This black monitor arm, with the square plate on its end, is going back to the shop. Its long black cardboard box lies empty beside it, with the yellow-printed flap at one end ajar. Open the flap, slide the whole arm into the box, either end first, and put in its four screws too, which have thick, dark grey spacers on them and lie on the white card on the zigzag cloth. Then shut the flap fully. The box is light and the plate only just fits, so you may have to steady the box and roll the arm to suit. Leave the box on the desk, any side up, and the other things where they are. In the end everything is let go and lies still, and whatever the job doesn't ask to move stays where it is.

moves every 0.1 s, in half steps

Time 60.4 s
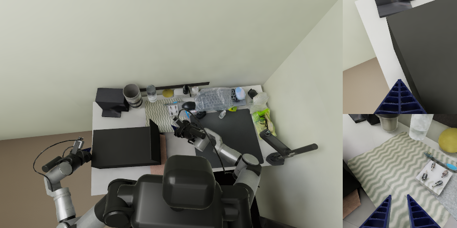C571 R500827349441560554566497575027e585760269 L376810303518577561596500471000e396745205

R539500592475562487500
R539500588477558485500
R526496569483542489500
R521496551490530493500
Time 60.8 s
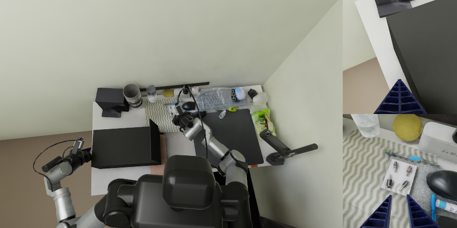C571 R507828365469573561589500546027e571762274 L376810303518577561596500471000e396745205

R513500525494516496500
R501498510
hold
R498498502
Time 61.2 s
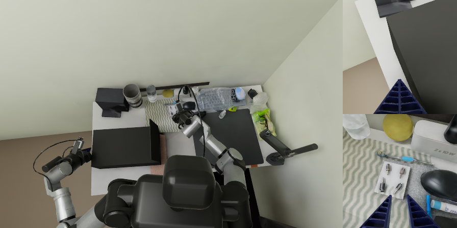C571 R508828367472575561591500542027e568761276 L376810303518577561596500471000e396745205

hold
R498496502
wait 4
R496514506
R493530514
R495540514
R497536514
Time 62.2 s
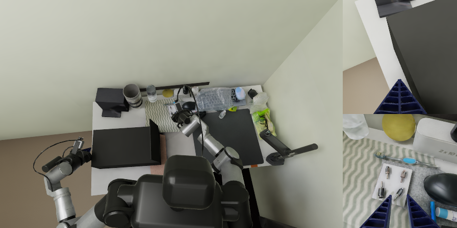C571 R506833370472574561591500542027e563760278 L376810303518577561596500471000e396745205

R499530510
R498524508
R500514504500500498474e495488512
R500506500500500498474e505488512
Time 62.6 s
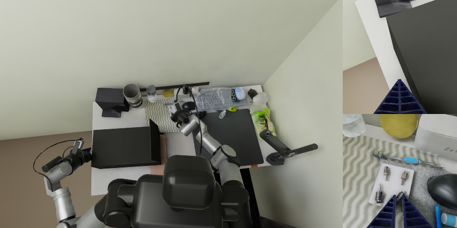C571 R505836371472574561591500542010e560758280 L376810303518577561596500471000e396745205

R504502500500500498488
R504502500500500500495
R504502500500500500495
R502502498500500500495
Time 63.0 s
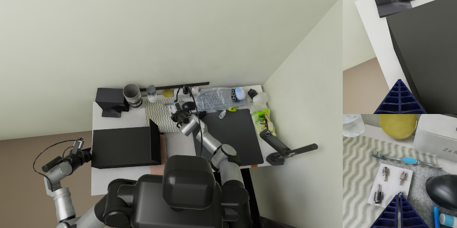C571 R506836372472574561591500542006e561758280 L376810303518577561596500471000e396745205

hold
hold
hold
R504474494
R503444488
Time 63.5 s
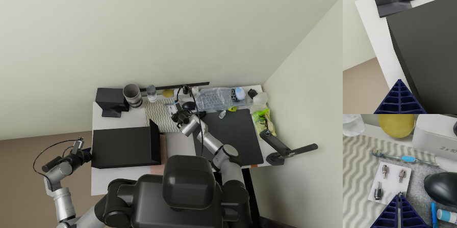C571 R507833370473575561591499542006e565758279 L376810303518577561596500471000e396745205

R480444459513474511495
R462460430523452523495
R465494412521448523495
R455498414523446525495
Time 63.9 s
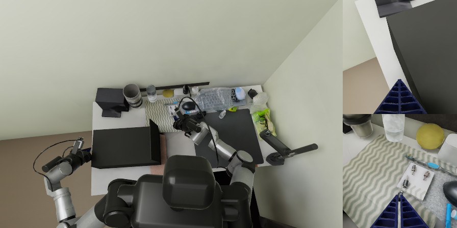C571 R499826356443559557572503569006e581758274 L376810303518577561596500471000e396745205

R457506414523446525495
R454510425519454519495
R483510455515468509495
R477518443515462511495
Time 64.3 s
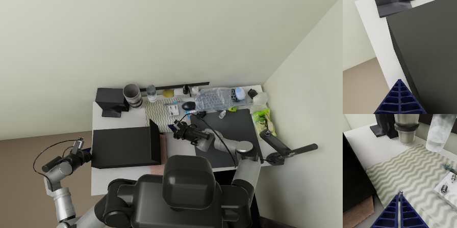C571 R491827342420542542548503588006e583748282 L376810303518577561596500471000e396745205

R460526424517454519495
R439534417513456517495e426546494
R442536437509466514495e420562475
R440526467504484508495
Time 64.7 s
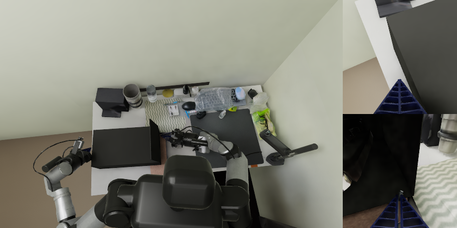C571 R478833326406528520521500598006e568754282 L376810303518577561596500471000e396745205

R443522491502496502495
R446514499
R450514499
R474508501
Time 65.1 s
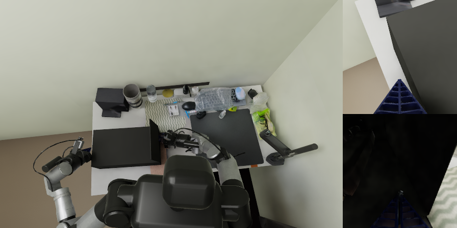C571 R467836326406527519520500598006e557759279 L376810303518577561596500471000e396745205

R494504500e495510490
R504502502e506506494
R502500506
hold
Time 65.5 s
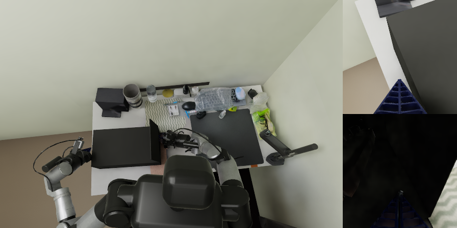C571 R467836325406527519520500598006e556760278 L376810303518577561596500471000e396745205

hold
hold
hold
R500500500500500500516
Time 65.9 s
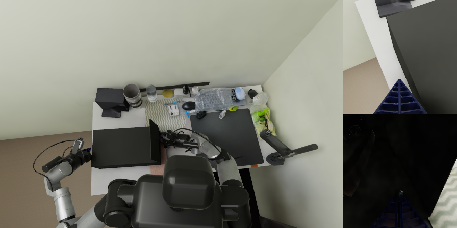C571 R467836326406527519520500598008e557760278 L376810303518577561596500471000e396745205

R500500500500500500516
R516494499500500500512
R532486498
R563474508500504498500
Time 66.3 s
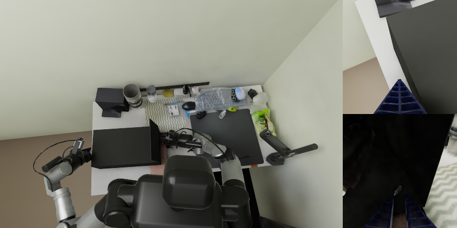C571 R473835326406529520521499598021e564758279 L376810303518577561596500471000e396745205

R585466513498510496500
R585462553493530484500e618460497
R567458584489546477500e597466488
R546454602483552475500
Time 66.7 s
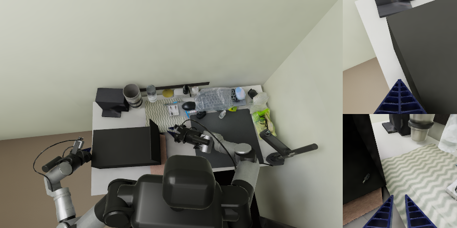C571 R490831337417541538541499591021e584751280 L376810303518577561596500471000e396745205

R540472598476552469500
R530478598476550469500
R522486597474550471500e433478546
R514490577481538477500e429468552
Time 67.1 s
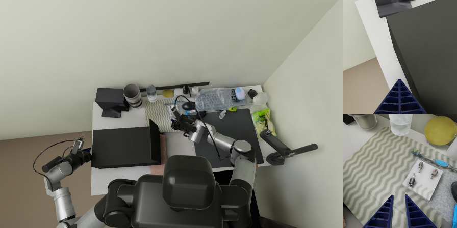C571 R498828359451569553575501566021e579748284 L376810303518577561596500471000e396745205

R513490559487524481500
R510498529491512490500
R501494514
hold
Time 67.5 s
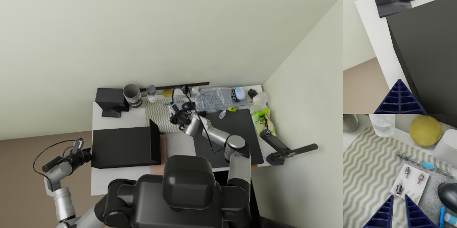C571 R500827365460575553580500560021e571745288 L376810303518577561596500471000e396745205

hold
hold
R494516506
R489530513
R489534515
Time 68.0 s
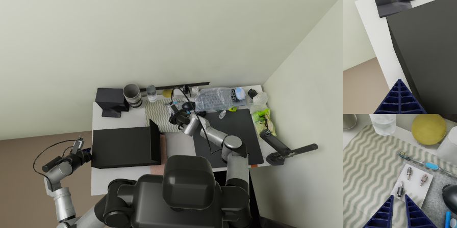C571 R498832366460575553580500561021e568746288 L376810303518577561596500471000e396745205

R493532516
R495526512
R497520510
R498508508502502500479
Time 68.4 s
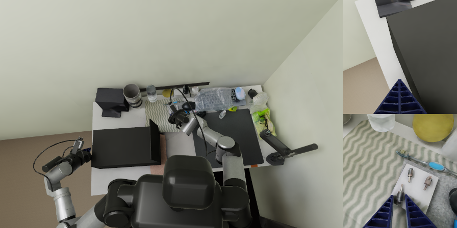C571 R497837368460575553580500560015e561748288 L376810303518577561596500471000e396745205

R500502504502502500479
R498500500500500500492
R496500500500498500493
R498498502500500500493
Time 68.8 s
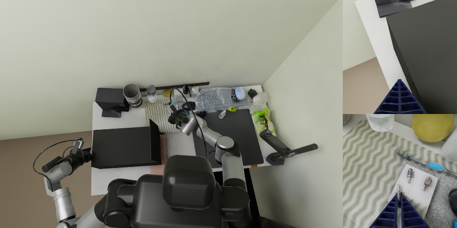C571 R497837368461575554580499560008e561748288 L376810303518577561596500471000e396745205

R500498502500500502493
hold
hold
hold
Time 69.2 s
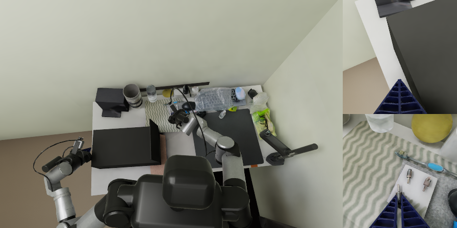C571 R497837368460574554580500560008e561748288 L376810303518577561596500471000e396745205

hold
R502474494
R505448490
R494448460511482511493
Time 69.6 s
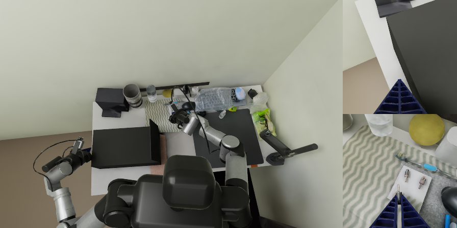C571 R498830367458573554579500562008e568747288 L376810303518577561596500471000e396745205

R482460429521464525493
R482492403522458529493
R478504403522456531493
R474514399520454531493
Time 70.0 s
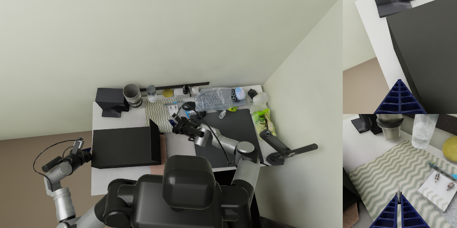C571 R492826349428550547556502583008e584749281 L376810303518577561596500471000e396745205

R474520401520454529493
R465528406515458523493
R459534412511462517493
R450530429507468514493
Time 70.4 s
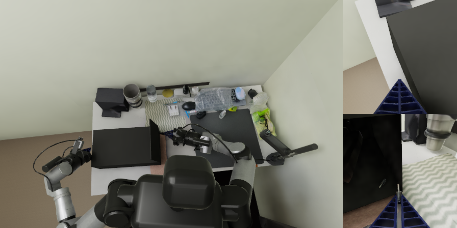C571 R483830329409531526528500596008e578753281 L376810303518577561596500471000e396745205

R449534445505476510493
R446526471504488506493
R449524489
R454516499
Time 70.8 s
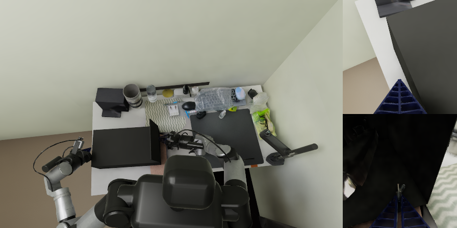C571 R473835323406527519520499598008e566758279 L376810303518577561596500471000e396745205

R456514499
R478508501
R496504500
R504504502
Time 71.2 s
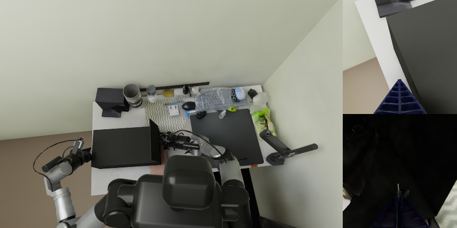C571 R467836323406527520520499598008e560760278 L376810303518577561596500471000e396745205

hold
hold
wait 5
R500500500500500500514
R500498500500500500514
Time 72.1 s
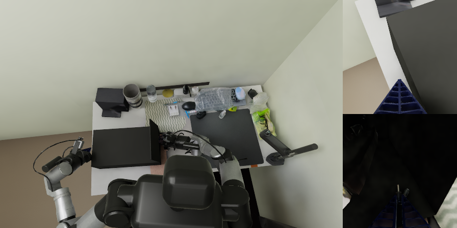C571 R467836323406528520520499598010e560760278 L376810303518577561596500471000e396745205

R516492499500500500511
R530486498
R561478509498504498500
R583472511498506498500
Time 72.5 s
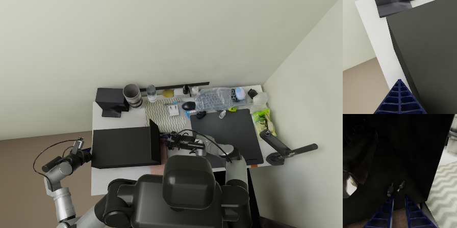C571 R477834324407529521522499598021e571757279 L376810303518577561596500471000e396745205

R583468553495524486500e600464498
R565464586491540478500e586466493
R550456605489550483500
R550470605487554481500
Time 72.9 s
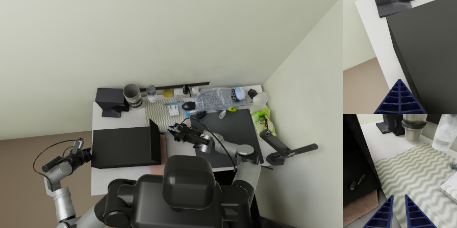C571 R493829342423545545550500586021e585753278 L376810303518577561596500471000e396745205

R546482608483558483500
R542486612481562485500
R538492608481562485500
R542496606483562485500
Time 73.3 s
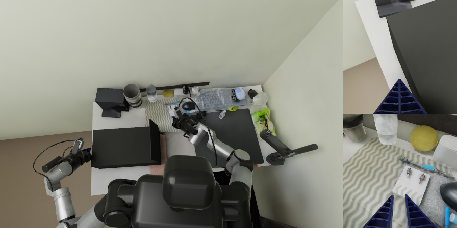C571 R502828365455561565583501556021e577760275 L376810303518577561596500471000e396745205

R535498582487546489500
R526496561490532493500
R518498531496516496500
R505496510
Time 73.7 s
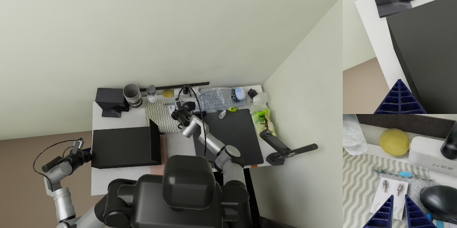C571 R506828375471567569592500539021e565758279 L376810303518577561596500471000e396745205

hold
hold
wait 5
R497514510
R493528518
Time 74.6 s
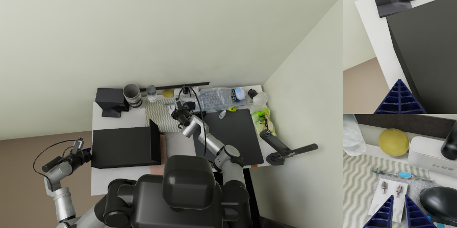C571 R505830376471566569592500539021e563758280 L376810303518577561596500471000e396745205

R495534518
R497534518
R497528514
R499522510
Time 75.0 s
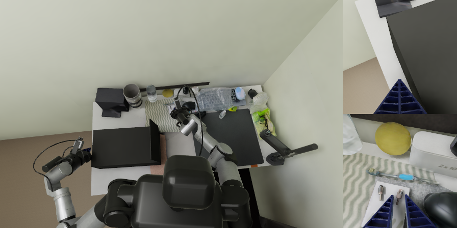C571 R504835380471566569592500539021e555756282 L376810303518577561596500471000e396745205

R502512506498500498479
R502504502498500498479
R500500502500500498492
R500502498500500500494
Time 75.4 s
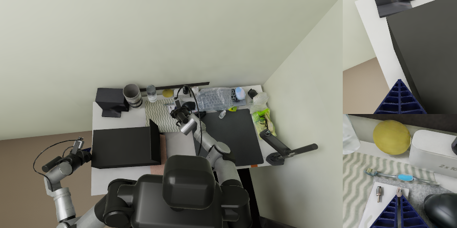C571 R504836380471567569592500539007e553755283 L376810303518577561596500471000e396745205

R500502498500500500494
R500502500500500500494
hold
hold
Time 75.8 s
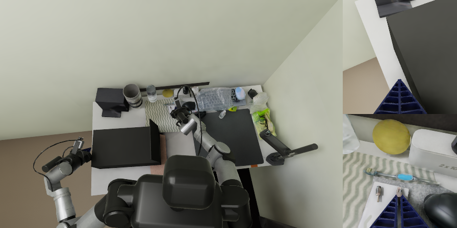C571 R504836380471567569592500539007e554755282 L376810303518577561596500471000e396745205

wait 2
R502474494
R503448488
R487448455508480508494
R471460420515460513494
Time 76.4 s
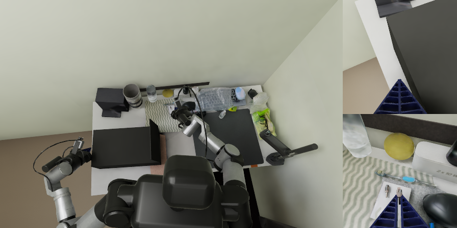C571 R503828374463563568588500548007e567757280 L376810303518577561596500471000e396745205

R470490396515450515494
R460496396517444517494
R466508394515446517494
R468508396517446515494
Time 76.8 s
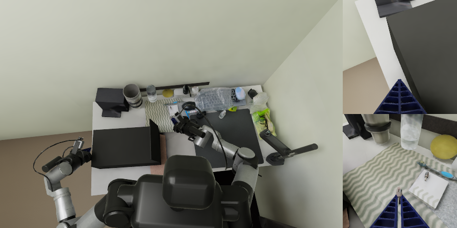C571 R495826352431548554562503578007e584755276 L376810303518577561596500471000e396745205

R464514396517448515494
R464520398515450515494
R462528404509458514494
R459530412507464514494
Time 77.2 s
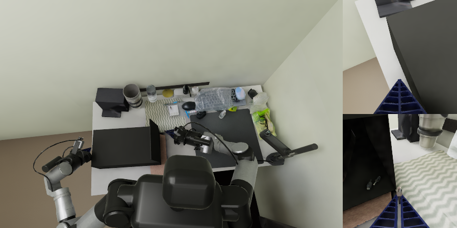C571 R486829331411533530532501595007e581752280 L376810303518577561596500471000e396745205

R452528429507472512494
R451530443504480508494
R448524469502490504494
R449520489
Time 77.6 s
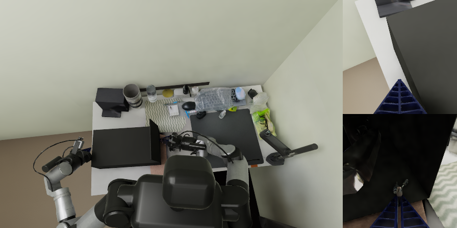C571 R476834321406528519520499598007e571757279 L376810303518577561596500471000e396745205

R452514499
R456514501
R478510503
R498506502
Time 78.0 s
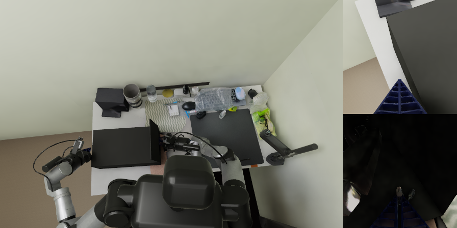C571 R467836320406527519520499598007e563760278 L376810303518577561596500471000e396745205

R506504502
hold
hold
hold
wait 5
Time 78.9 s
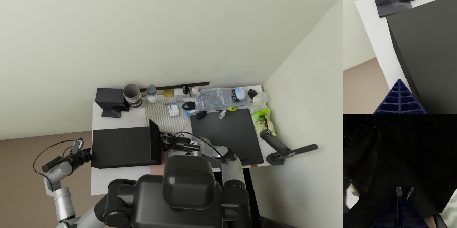C571 R468836321406528520520499598007e563760278 L376810303518577561596500471000e396745205

R500500500500500500515
R500500500500500500515
R514494499500500500511
R526488497
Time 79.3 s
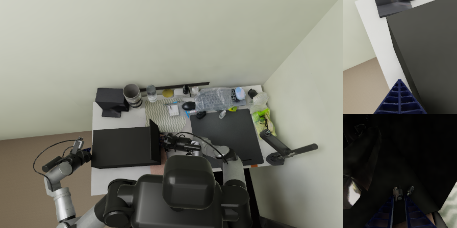C571 R470836320406528520520499598020e566759278 L376810303518577561596500471000e396745205

R556480503498502500500
R579472510498504498500
R579472552495520488500
R559466585493534482500e572470496
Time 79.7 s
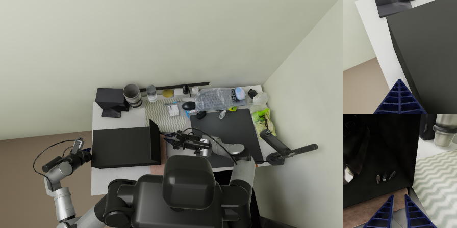C571 R486832328411535529531500595020e580754279 L376810303518577561596500471000e396745205

R544462602493540482500e549484489
R542468610491546484500
R532482612489550487500
R527490617487554487500
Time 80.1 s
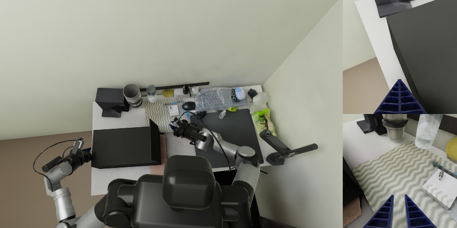C571 R494828351431549553561499579020e584755276 L376810303518577561596500471000e396745205

R521496613487554491500
R523498615489556491500
R519504585490542493500
R513500559492530496500
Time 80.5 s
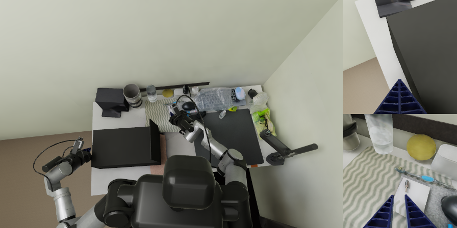C571 R498828371455558568584500555020e569761275 L376810303518577561596500471000e396745205

R512502533496516496500
R501500510
hold
hold
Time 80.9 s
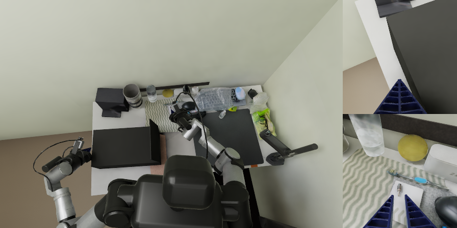C571 R499828374459559570586500551020e564761277 L376810303518577561596500471000e396745205

hold
R495512510502502502500
R487524519506504502500
R487532521504506502500
R491532521502506502500
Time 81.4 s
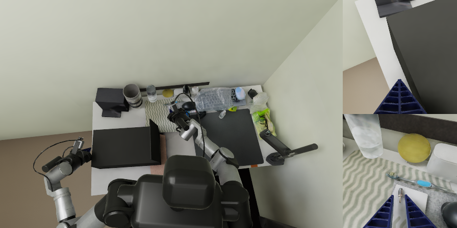C571 R496833377460556572587499549020e557761277 L376810303518577561596500471000e396745205

R495524518
R497520512
R498510508500500500480
R502504502500500500480
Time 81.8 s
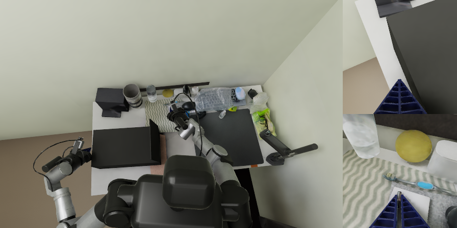C571 R495836379461556573588499548008e550758279 L376810303518577561596500471000e396745205

R500500500500498500492
R498500500500500500494
R500500500500500500494
R500502498500500500494
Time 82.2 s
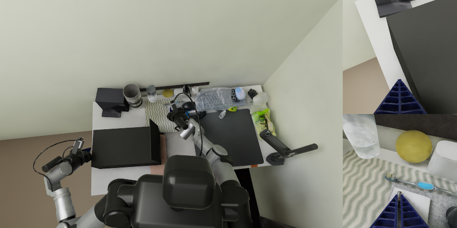C571 R495836379460556573588499548007e550758279 L376810303518577561596500471000e396745205

hold
hold
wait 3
R502472492 L498470500
R505444484 L496442500
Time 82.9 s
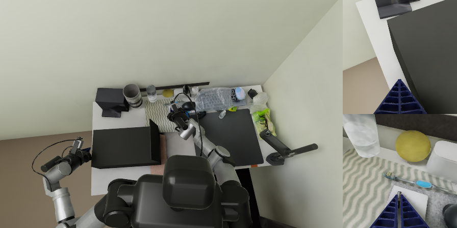C571 R496833378461557573588498548007e556759278 L376806303519577561596500471000e395743205

R495444440507474510494 L526424505500508502500
R484462395511450513494 L560422507498514502500
R490494368511440509494 L599444510496524504500
R476496365513436513494 L623472513494530504500
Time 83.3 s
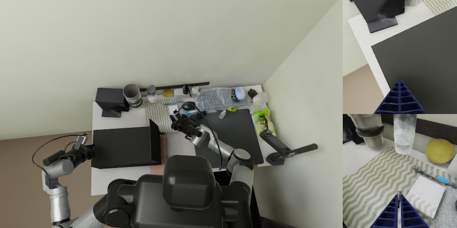C571 R494826357433546558566502575007e580758275 L391793305524578557592501460000e393737205

R479510373513442511494 L635484512494534502500
R475518375513446511494 L635482514494534502500
R465522386509454512494 L635478514494538504500
R466528398507462512494 L635476514496542506500
